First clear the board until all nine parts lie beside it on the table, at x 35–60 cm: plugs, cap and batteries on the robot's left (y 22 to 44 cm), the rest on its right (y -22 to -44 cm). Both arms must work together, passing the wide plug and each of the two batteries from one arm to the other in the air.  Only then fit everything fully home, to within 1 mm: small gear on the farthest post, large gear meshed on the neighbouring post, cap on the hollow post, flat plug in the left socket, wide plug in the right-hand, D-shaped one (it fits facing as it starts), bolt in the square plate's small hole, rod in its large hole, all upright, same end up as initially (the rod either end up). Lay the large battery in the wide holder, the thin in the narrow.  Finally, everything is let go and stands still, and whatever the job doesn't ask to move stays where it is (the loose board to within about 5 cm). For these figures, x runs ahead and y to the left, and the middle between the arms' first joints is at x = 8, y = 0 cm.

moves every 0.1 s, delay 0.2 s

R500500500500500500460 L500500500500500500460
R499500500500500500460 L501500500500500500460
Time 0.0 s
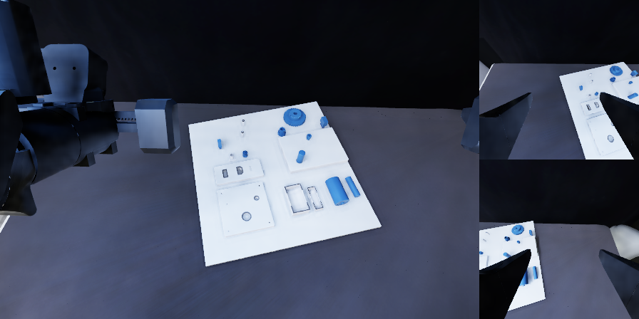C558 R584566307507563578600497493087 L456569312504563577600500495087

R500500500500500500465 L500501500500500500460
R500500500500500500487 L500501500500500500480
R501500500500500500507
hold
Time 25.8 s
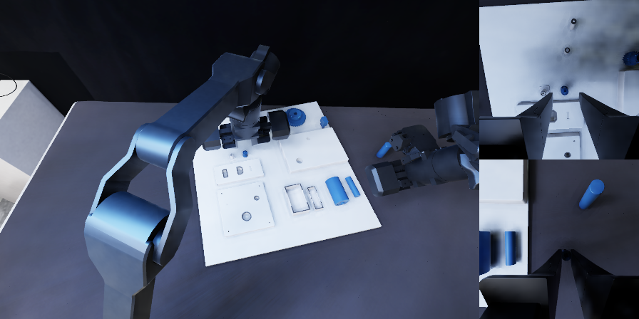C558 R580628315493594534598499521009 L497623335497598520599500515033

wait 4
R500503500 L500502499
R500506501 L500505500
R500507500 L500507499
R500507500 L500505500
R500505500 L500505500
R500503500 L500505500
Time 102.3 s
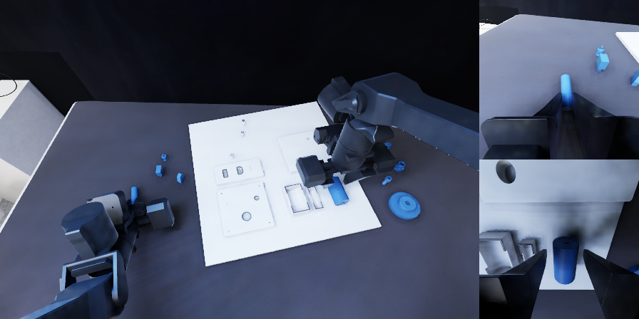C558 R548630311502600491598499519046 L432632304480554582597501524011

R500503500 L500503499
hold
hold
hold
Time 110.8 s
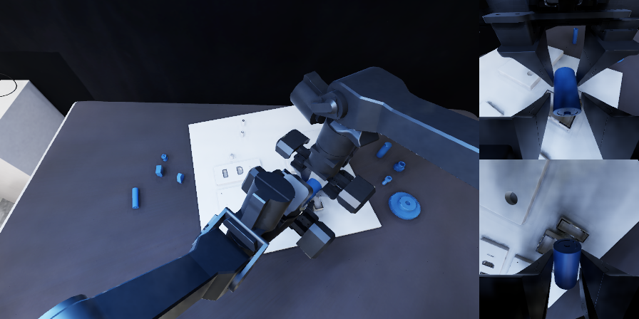C558 R532621305494600493567499426029 L527620301563552557567501426034

L500500500500500500493
L500500500500500500493
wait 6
R499500500500500500516
R500500500500500500516
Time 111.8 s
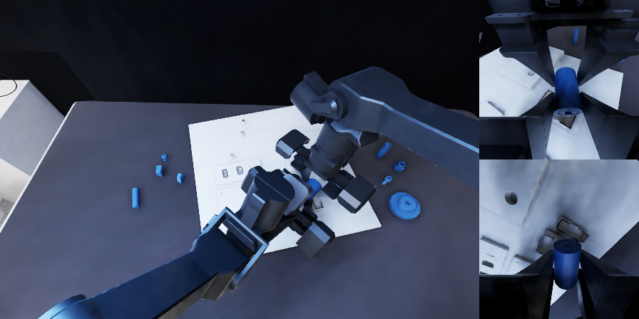C558 R532621305494600493567499426029 L527619301563552557567501426029

R500500500500500500510
hold
hold
hold
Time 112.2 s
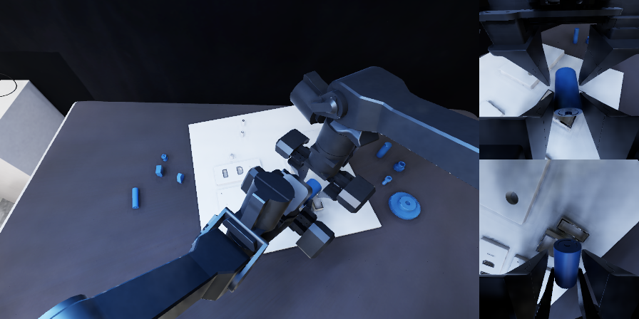C558 R532620305494600493567499426043 L527620301563553557567501426029

hold
R499482499 L496489496
R501463499 L491478492
R508463506 L489476490
R516473514 L488480490
R511489511 L493491493
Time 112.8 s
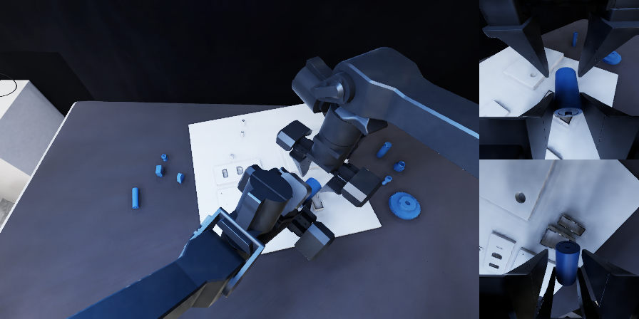C558 R532612306494600493567499426043 L525614299563552557567501426029

R504497503 L497497498
hold
hold
hold
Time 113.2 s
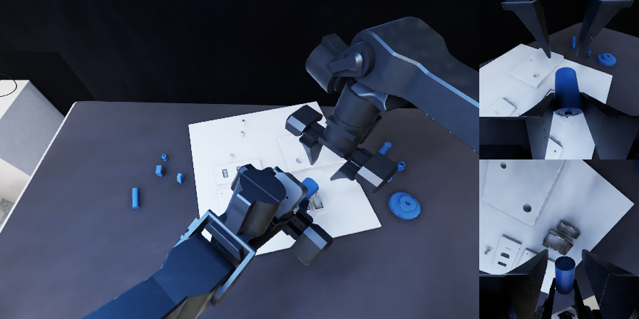C558 R535607309494600493567499426043 L523611297563552557567501426029

L492502504500498500490
L471508513500491500490
L443516524500481500490
L418523527500473500490
L402526521500468500490
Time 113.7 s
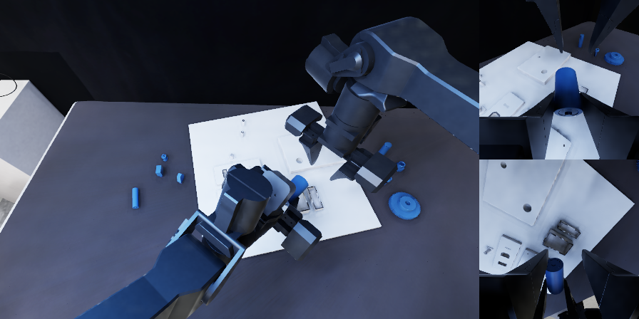C558 R535607309494600493567499426043 L515613300558552562573501431029

L397528509499467500490
L401525498500468500504
L413523488500471500500
L434518484500477499490
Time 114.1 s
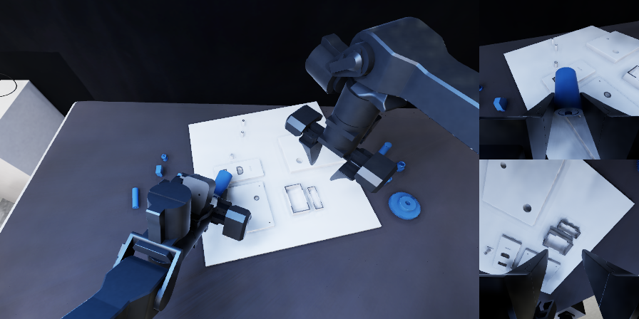C558 R535607309494600493567499426043 L472624305522553582596501474029

L461511487500485499490
L484505494500494500490
L497500499
L500500500500500500504
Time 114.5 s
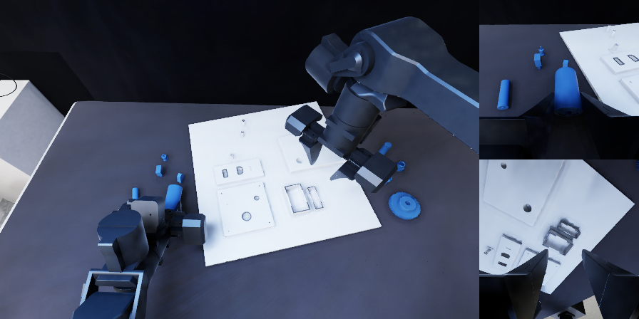C558 R535607309494600493567499426043 L455628301503552585600501496029

hold
L500500500500499500490
R501501500
R505502502502497500500
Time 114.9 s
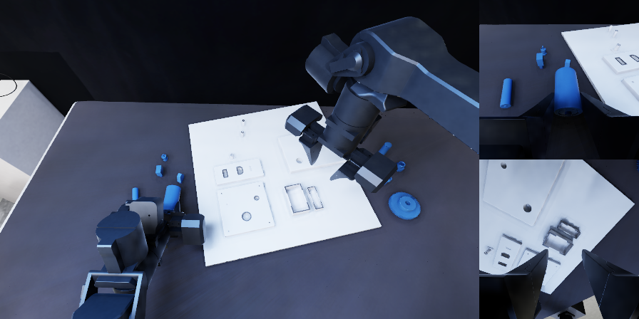C558 R535607309494600493567499426043 L455628300503552585600501496029

R511505505503494500500
R516507509504491501500 L500500499500500500504
R520508510505489500500
R525510511506487500500 L500499501500500500490
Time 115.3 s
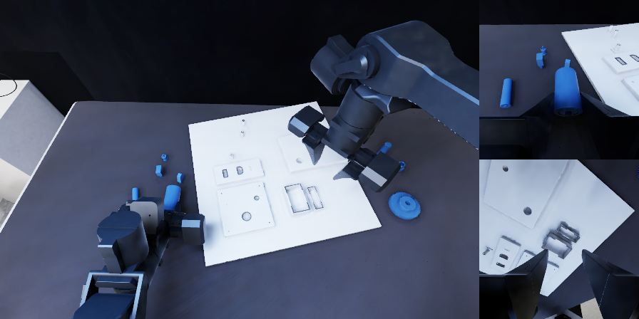C558 R538609310493600495571501429043 L455628300502552585600501496029

R528511511507485499500
R531512511507483499500
R533513509508482498500
R535513507508482497500 L500500500500500500504
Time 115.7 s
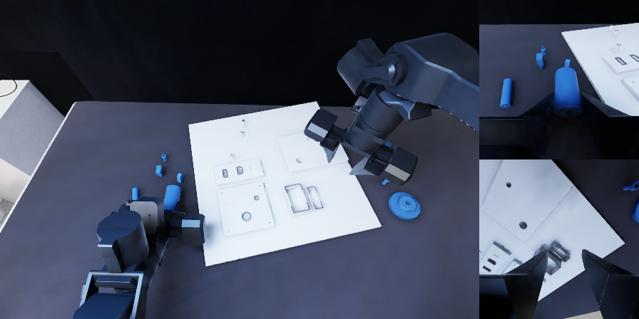C558 R548613314493600501583506444043 L455628300502552585600501496029

R535513505508482496500
R535513503507483495500 L500501500500500500490
R534513501506484495500 L500500500
R531512500506484495500
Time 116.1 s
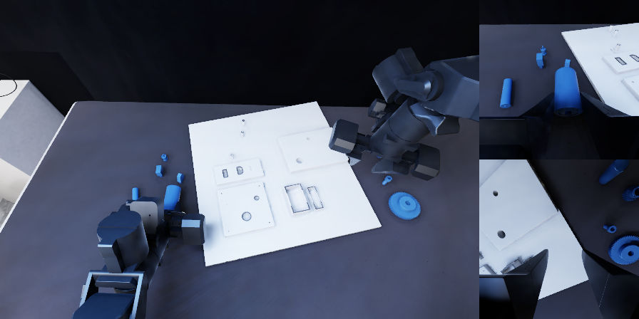C558 R562618316495599510594508467043 L455628300502552585600501496029

R529511499505486495500
R525509498504488495500 L499500500500500500504
R520507498504490495500 L500500500500500500490
R515506497503493496500 L500500500500500500493
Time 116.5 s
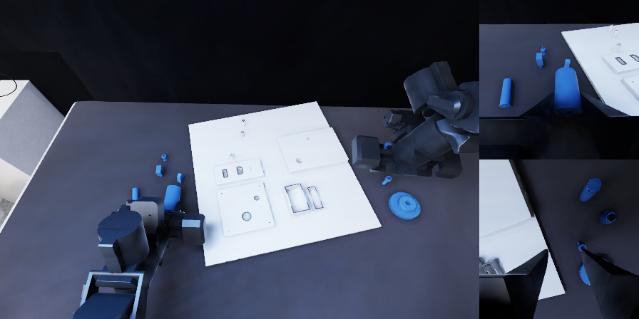C558 R574623316498599517599504488043 L455628300502553585600501497029

R509503499502496498500 L500500500500500500493
R503501499 L500500500500501500493
hold
hold
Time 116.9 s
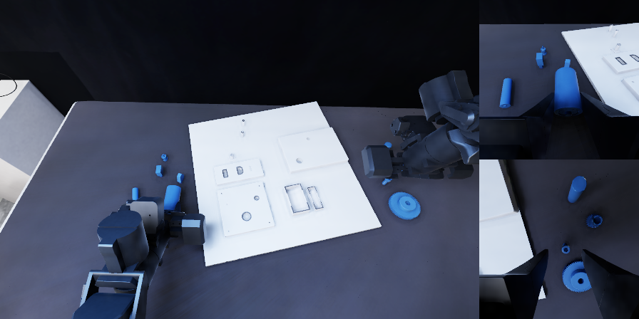C558 R580624315501598520600500497043 L454628300502553585600501497029

hold
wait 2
L500502500
L500503500
L500505500
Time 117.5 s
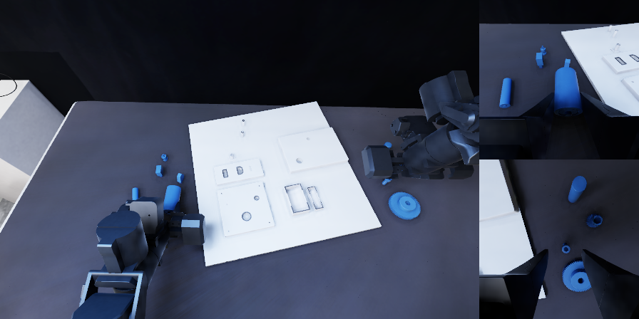C558 R579624315501598520600500497043 L455628300503553585600500496029

L500505500
L500504501
L499505501
L499505500
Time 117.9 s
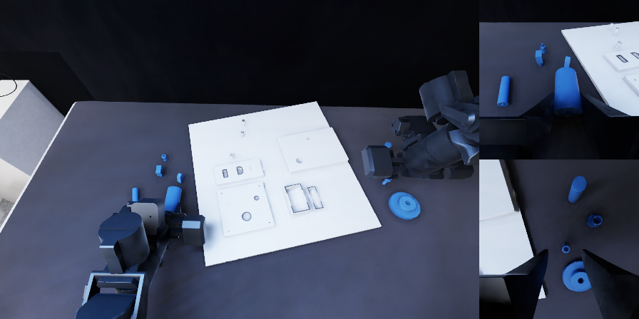C558 R579624315501598520600500497043 L455630300503553585600500496029

L500503500499499500490
hold
hold
L500500500500500500504
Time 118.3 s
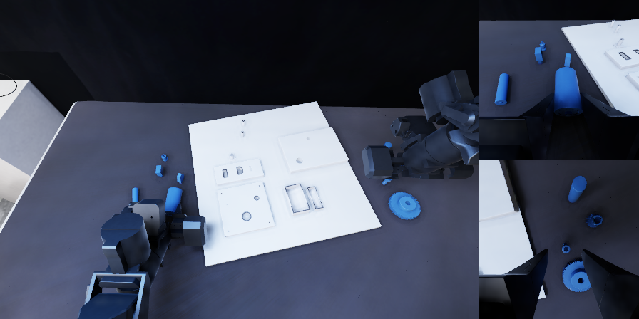C558 R579624315501598520600500497043 L455631301502553585600501497029

hold
L499501500500500500490
hold
hold
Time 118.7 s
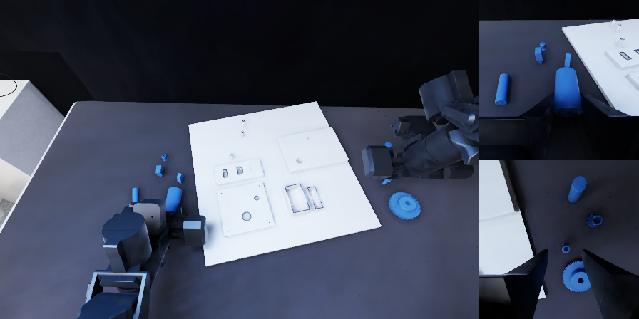C558 R579624315501598520600500497043 L454631301502553585600501497029

hold
L501501500500500500504
L500500500500500500515
L500499500500500500515
